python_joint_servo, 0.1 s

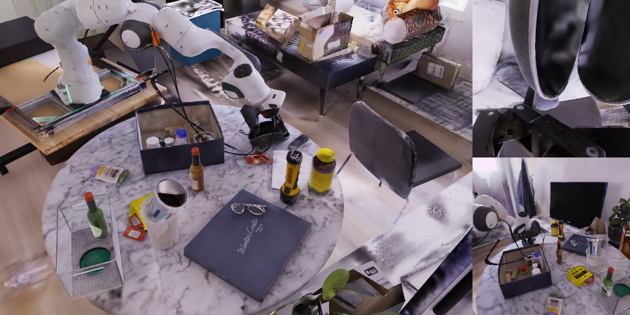R joints 25 72 6 -59 28 158 -56, 749 430 48, 29 44 -85, -83 55 0, 88. Camera 1427 -648 972, -50 57 -65, 75 66 0
arm.servo_j([0.430, 1.248, 0.110, -1.038, 0.492, 2.749, -0.978])
arm.gripper.move(0.088)

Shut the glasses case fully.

arm.servo_j([0.443, 1.279, 0.086, -1.002, 0.480, 2.738, -0.950])
arm.gripper.move(0.065)
